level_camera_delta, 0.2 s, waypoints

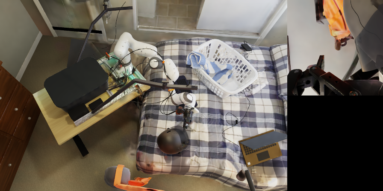R 343 1537 479, -28 0 -96, -1 100 0, 84. Camera 1642, 0 88 47, 100 0 0

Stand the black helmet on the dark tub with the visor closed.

R506496501500499499501
